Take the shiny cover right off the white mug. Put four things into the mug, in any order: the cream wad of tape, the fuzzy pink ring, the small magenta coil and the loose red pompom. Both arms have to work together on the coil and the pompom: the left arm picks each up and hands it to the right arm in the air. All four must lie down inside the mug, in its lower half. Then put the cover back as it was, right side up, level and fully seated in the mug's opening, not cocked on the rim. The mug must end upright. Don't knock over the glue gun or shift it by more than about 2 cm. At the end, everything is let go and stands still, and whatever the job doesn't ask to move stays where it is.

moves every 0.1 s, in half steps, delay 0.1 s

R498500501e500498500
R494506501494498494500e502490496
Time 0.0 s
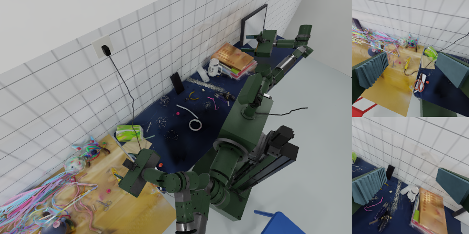C558 R603676492418533547538470587086e705696513 L447679309434564539548497588086e506660204

R489510504487498489500e505478492
R482512509482500485500e505466490
R475516513477500481500e503456489
R469520519470500478500e501448490
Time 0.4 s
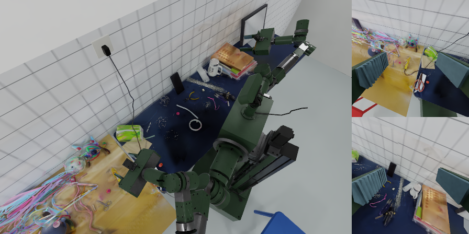C558 R600678494422546542536478591086e705690511 L447679309434564539548497588086e506660204

R464526526467502476500e497440490
R459534532465504472500e490430492
R456542539464506471500e482422494
R454550547464510471500e473418498
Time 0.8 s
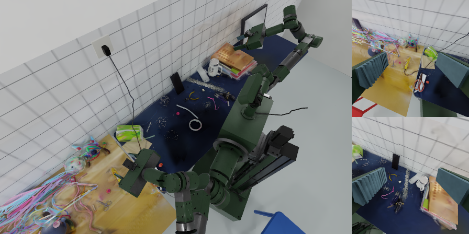C558 R591684501433568530536495593086e703677510 L447679309434564539548497588086e506660204

R451562555463514469500e460416503
R453574561464516468500e448414510
R457586564468516466500e438420514
R463596567470518466500e427424518
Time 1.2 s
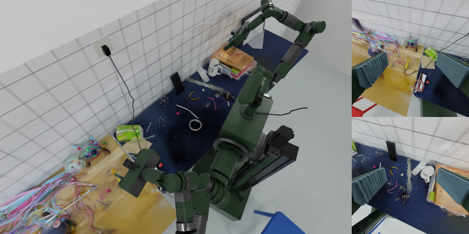C558 R582698513453587517547509588086e693661511 L447679309434564539548497588086e506660204

R470604570473520467500e420434523
R479610569479520469500e413444527
R489614563481518469500e413456529
R498614559484516470500e411466530
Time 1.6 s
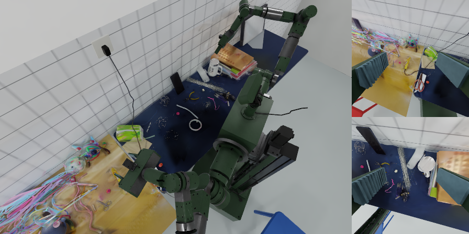C558 R577719528475597507562511578086e677649516 L447679309434564539548497588086e506660204

R505608555488516472500e413476529
R512600547492514475500e421484527
R514586538494510478500e428492525
R514570531496508481500e440496520
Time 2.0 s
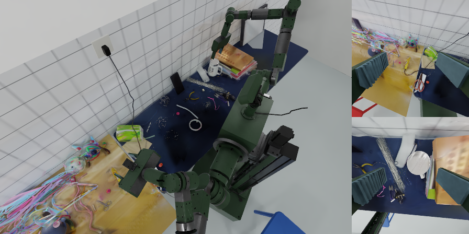C558 R578739538493600502571503570086e662644521 L447679309434564539548497588086e506660204

R512554521496506486500e455500515
R509532511498502492500e473502509
R505514504e489502504
R502506499
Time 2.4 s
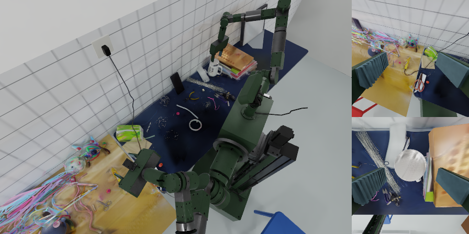C558 R580746541500600500573500568086e655644523 L447679309434564539548497588086e506660204

R500502500
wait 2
R502504499
hold
R500508500
R498514501
R497520502
R496524500
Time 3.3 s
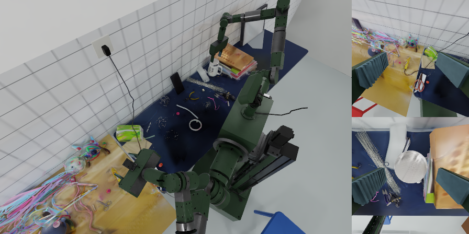C558 R579748541499600500573500568086e654644524 L447679309434564539548497588086e506660204

R497526499
R500526500
R500526500
R500526500
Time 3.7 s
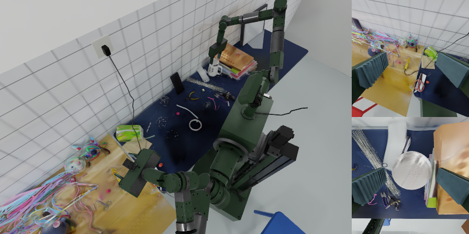C558 R578754541500600500573500569086e652646525 L447679309434564539548497588086e506660204

R500522500
R500520500
R502510499500500500460
R502502499500500500460
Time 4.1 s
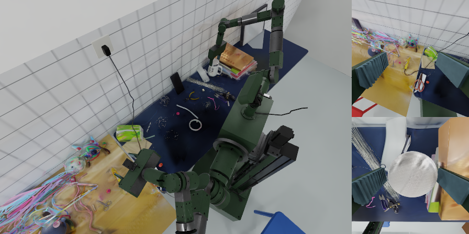C558 R579757541500600500573500569070e651647526 L447679309434564539548497588086e506660204

R500500500500500500460
R500502500499500498460
R500502500499500498460
R500500500500500500460
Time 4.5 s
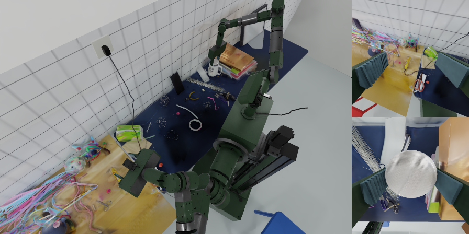C558 R579758541500600500573500569070e651646526 L447679309434564539548497588086e506660204

R502474492
R504448484
R507436449
R512434420
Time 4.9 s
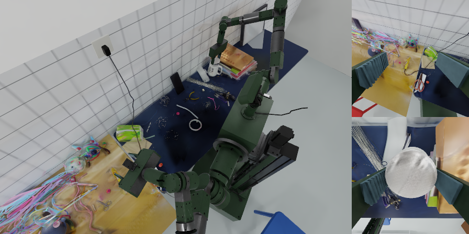C558 R580750536500600500573500568070e655643523 L447679309434564539548497588086e506660204

R514434412
R514434415
R511452437
R507468461
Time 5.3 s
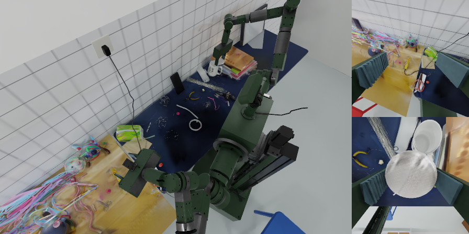C558 R583737519499600500573501569070e660638516 L447679309434564539548497588086e506660204

R503484482
R500494496
hold
hold
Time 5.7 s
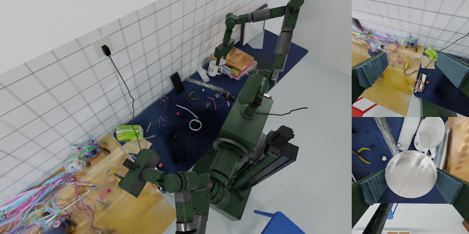C558 R583735517500600500573500569070e661638516 L447679309434564539548497588086e506660204

R502514496499498498490e496510509
R507548489497494495490e491540538
R514590480493490492490e489580570
R521618473493488492490e495616585
R528628473493490497490e511640580
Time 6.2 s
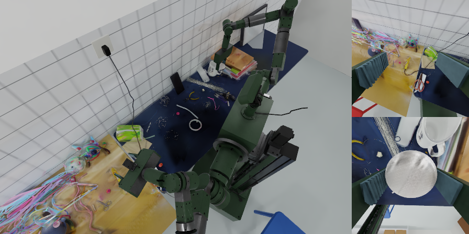C558 R585751513504600498568499573070e662652525 L447679309434564539548497588086e506660204

R533622480497498502490e532650560
R538608489500506504490e548640537
R538586501503512505490e555616514
R536562509505514504490e551586499
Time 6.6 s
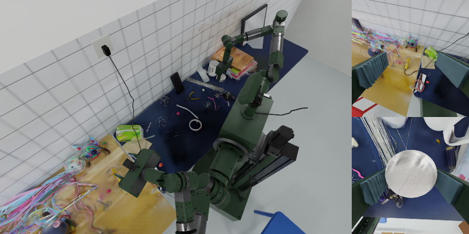C558 R592773511501600499570500571070e667677534 L447679309434564539548497588086e506660204

R526536508504510502490e535548495
R511514503e514518496
hold
hold
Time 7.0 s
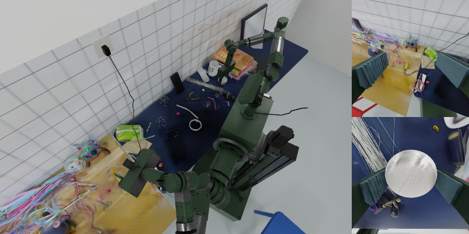C558 R595778512499600500573500568070e673685534 L447679309434564539548497588086e506660204

hold
hold
R502508499
R500516500
R500522500
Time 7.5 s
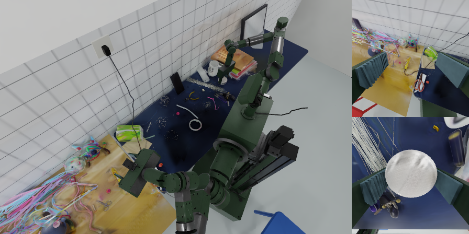C558 R595779512500600500573500568070e673685534 L447679309434564539548497588086e506660204

R500524500
R500522500
R500518500
R502510499500500500516
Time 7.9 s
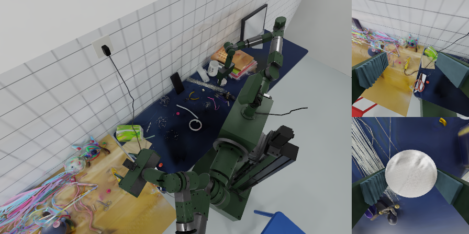C558 R595784512500600500573500568070e671685535 L447679309434564539548497588086e506660204

R502504499500500500517
R500500500500500500512
hold
hold
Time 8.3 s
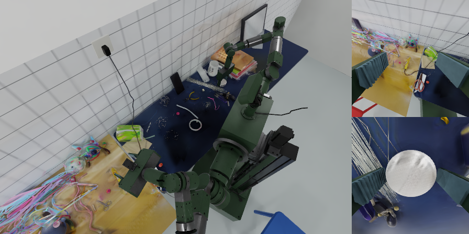C558 R595784512500600500573500568085e671685535 L447679309434564539548497588086e506660204

hold
R498476501
R497450499
R469440488500500500472
R443440476500500500472
R450456479501498502487
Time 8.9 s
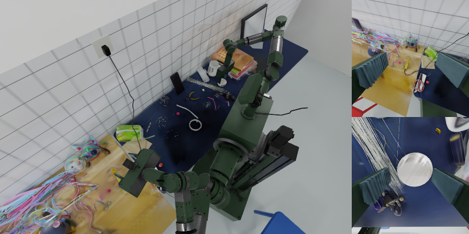C558 R590773510500600500573500568061e668682536 L447679309434564539548497588086e506660204

R467474487
R485490495
R496498498
hold
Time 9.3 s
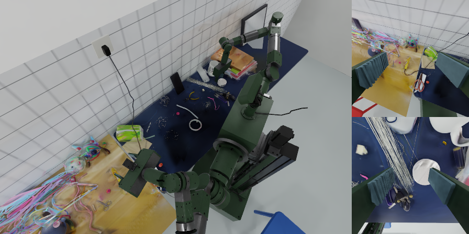C558 R586770508499600501573500569059e659678538 L447679309434564539548497588086e506660204

hold
R484498500502492499500e475494506
R442500497503468498500e419486516
R395506477505444497500e358488525
R369518446501434497500e321504522
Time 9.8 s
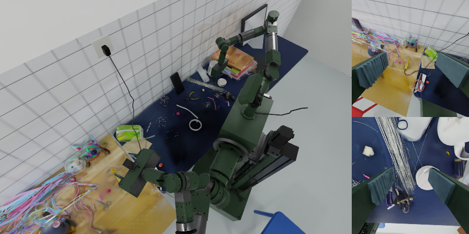C558 R574770507500600503556497583059e647677539 L447679309434564539548497588086e506660204

R377526425495438499500e333522510
R420522436496458500500e387524503
R468512470497484499500e453514500
R493504492
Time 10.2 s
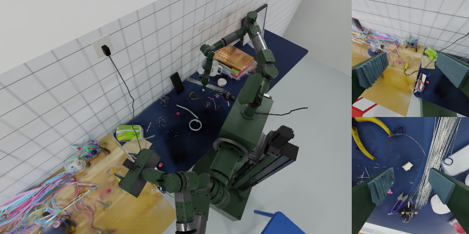C558 R556774495500600500528500596059e622679542 L447679309434564539548497588086e506660204

hold
hold
hold
R501508497500492500479
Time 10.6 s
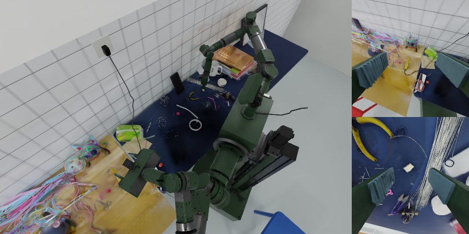C558 R556774496500600500528500596059e621680542 L447679309434564539548497588086e506660204

R501516495500486500479
R501520495500484500492
R501522495500484500500
R501522495500486500500
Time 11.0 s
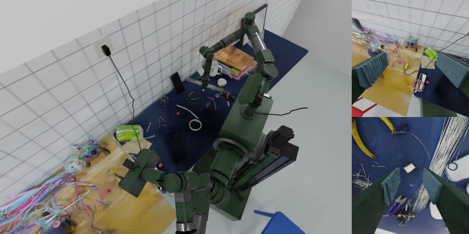C558 R556777495500600500518500598039e620681542 L447679309434564539548497588086e506660204

R501524495500488500500
R501524497500492500500
R501524497
R499524498
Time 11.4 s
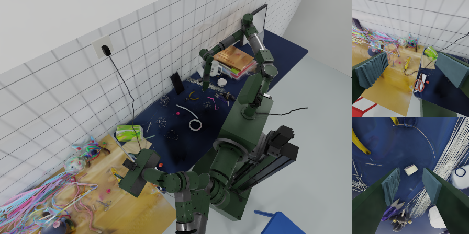C558 R556782494500600500512500599038e619684542 L447679309434564539548497588086e506660204

R500524500
R502522499
R502520499
R500512500500500500461
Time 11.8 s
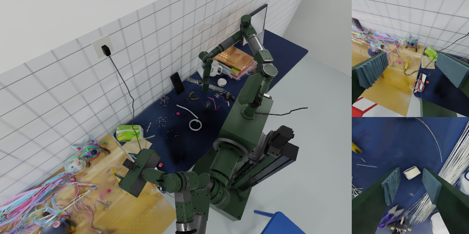C558 R557787494500600500511500599038e618685542 L447679309434564539548497588086e506660204

R500502500500500500461
R499500498500500500478
R499500498500500500480
R500500500500500500480
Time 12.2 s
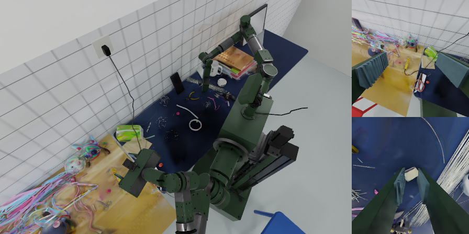C558 R557787494500600500511500599020e618685542 L447679309434564539548497588086e506660204

R500500500500500500480
R500476500
R500450500
R503424512500508500490
R508410525500516500490
R514408538501524502490
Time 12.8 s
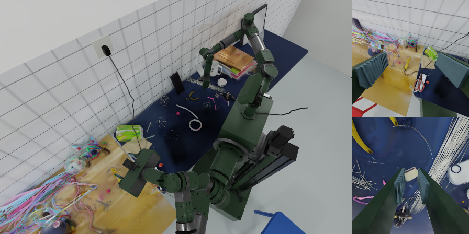C558 R558774496501600500516500599020e623680542 L447679309434564539548497588086e506660204

R519410547501530502490
R520414549501532502490
R521418546498530501490
R515442533498520501490
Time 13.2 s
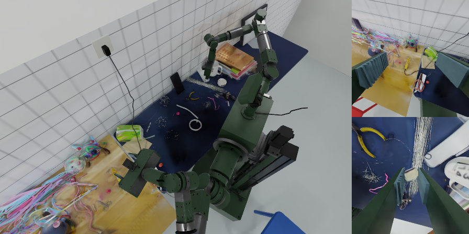C558 R562756506500600500538499593020e635675541 L447679309434564539548497588086e506660204

R508462521500514500490
R503482510500506500490
R501496502
hold
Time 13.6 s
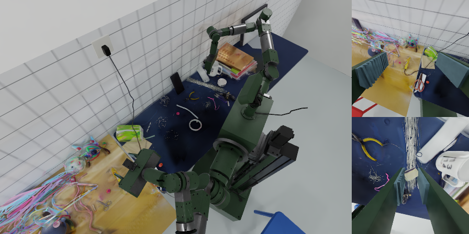C558 R563751508500600500543500590020e641674540 L447679309434564539548497588086e506660204

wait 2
R511500545500514500490e528500497
R546504638503544501490e590506490
R588514699503564501490e631518481
R589518659498552501490e608522481
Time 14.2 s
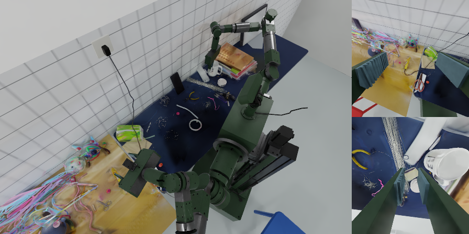C558 R572752533500600501566499575020e651675539 L447679309434564539548497588086e506660204

R546510568498522501490e549514489
R509500511
hold
hold
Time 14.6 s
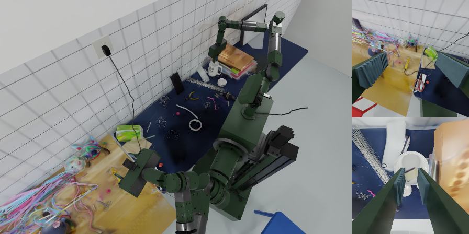C558 R579754541500600500573500568020e661677537 L447679309434564539548497588086e506660204

hold
R500508500
R502516499
R502522499
R502524499501500497490
R503526501
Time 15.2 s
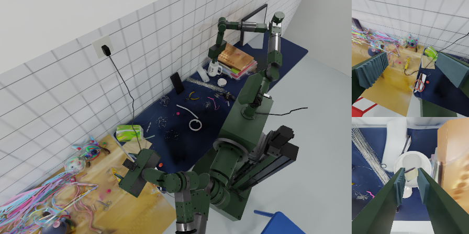C558 R579757541500600500573499569020e661678537 L447679309434564539548497588086e506660204

R501526502503500498490
R501526502505500497490
R503526501
R503526501502500496490
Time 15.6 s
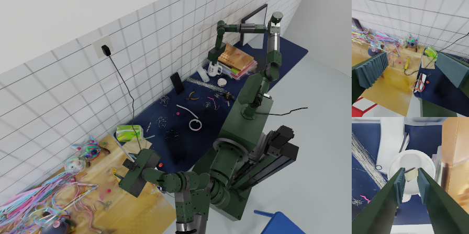C558 R579762542502600503573497569020e659678538 L447679309434564539548497588086e506660204

R503526501
R501526502502500496490
R501526502
R503526501502500496490
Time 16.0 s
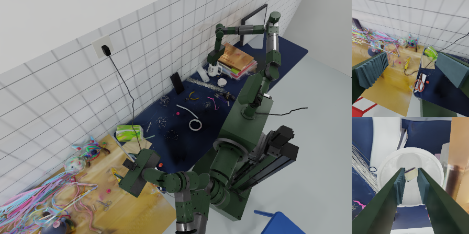C558 R579768542504600504573494568020e657678539 L447679309434564539548497588086e506660204

R503526501
R501526502503500498490
R501526502
R503524501502500496490
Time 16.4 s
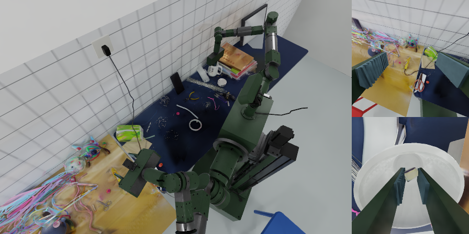C558 R579773542506600506573491568020e655679539 L447679309434564539548497588086e506660204

R503520501
R500510500502500499514
R500504500500500500507
hold
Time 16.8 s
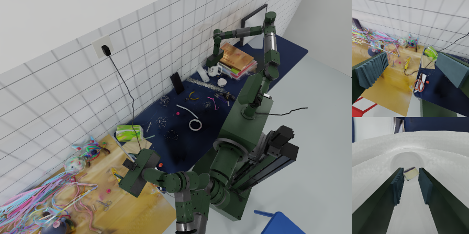C558 R580776542507599507573490568030e654679540 L447679309434564539548497588086e506660204

hold
hold
hold
hold
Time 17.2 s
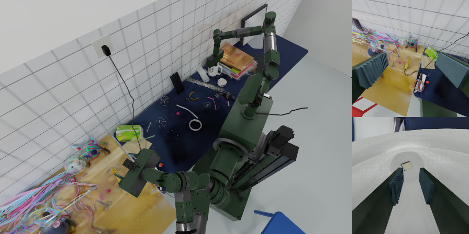C558 R580776542507599507573490568027e655679539 L447679309434564539548497588086e506660204

R499472498497500502500
R498444497494500506500
R492414495494500509500
R492396495490500511500
R473404472494500509530
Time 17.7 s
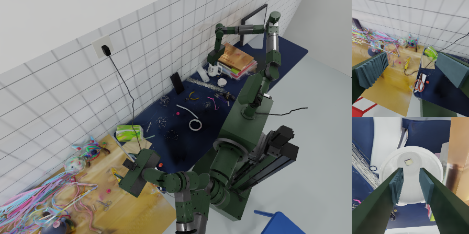C558 R579760541502600502573497569027e657677538 L447679309434564539548497588086e506660204

R459420448498502504530
R451430434499498503516
R446434430
R447436427
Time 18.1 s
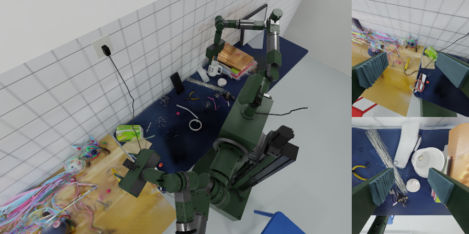C558 R569745529500600500573500568057e651670537 L447679309434564539548497588086e506660204

R447436427
R446436430
R449438431
R463456450
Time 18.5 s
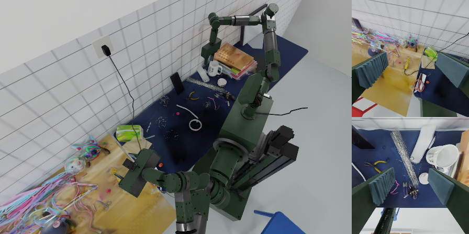C558 R558731513500600500573500568057e639662536 L447679309434564539548497588086e506660204

R476472468
R489488486
R497496495
hold
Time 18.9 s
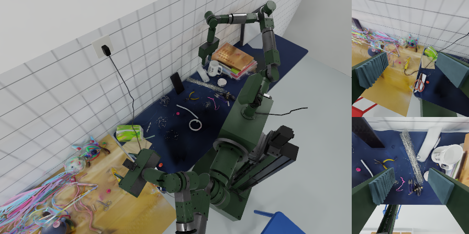C558 R555728509500600501572500569057e633657534 L447679309434564539548497588086e506660204

hold
R492504498502498499500e486498499
R465514488503492498500e453494496
R431530471507480496500e410490491
R403550451509470495500e370494483
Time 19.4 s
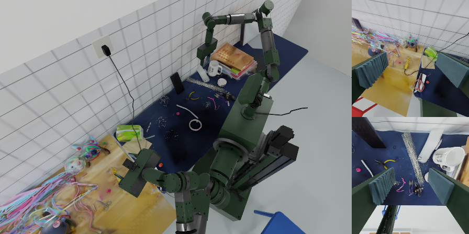C558 R548730507501600503568497573057e622657532 L447679309434564539548497588086e506660204

R382570424509462495500e341506470
R373588394507456496500e323522455
R376602365502452496500e317542440
R388612341498450497500e323560427
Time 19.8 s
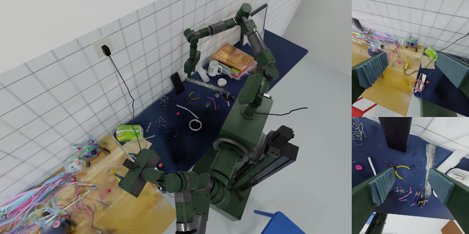C558 R522747486501600508542492590057e590661524 L447679309434564539548497588086e506660204

R407614323495450499500e337572416
R431606320492454498500e361574413
R452588332490460499500e391570416
R472566365491470501500e423556434
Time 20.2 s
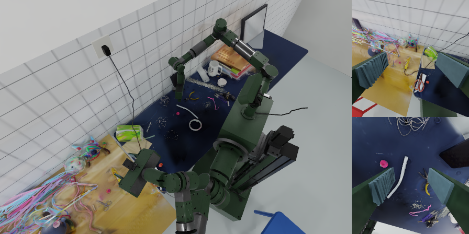C558 R506769450500600503510497599057e562674509 L447679309434564539548497588086e506660204

R489538416493482500500e456534459
R496514467497494499500e483514484
R500504496
R500500500
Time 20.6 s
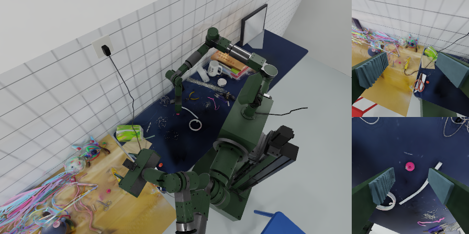C558 R504774440500600500502500600057e554680502 L447679309434564539548497588086e506660204

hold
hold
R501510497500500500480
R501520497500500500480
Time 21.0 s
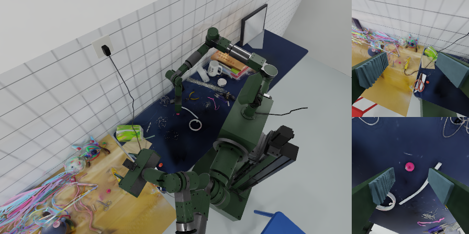C558 R504774440500600500502500600045e554680502 L447679309434564539548497588086e506660204

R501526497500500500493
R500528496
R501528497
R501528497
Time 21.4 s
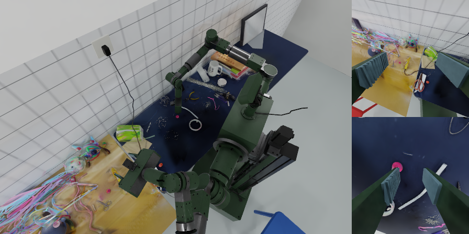C558 R504780439500600500502500600039e553683502 L447679309434564539548497588086e506660204

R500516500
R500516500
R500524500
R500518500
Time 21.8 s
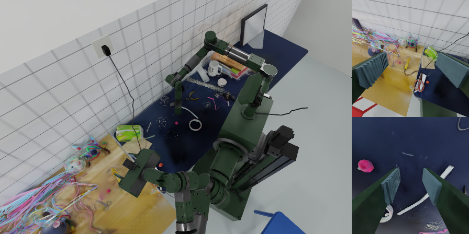C558 R504784439500600500502500600039e553685502 L447679309434564539548497588086e506660204

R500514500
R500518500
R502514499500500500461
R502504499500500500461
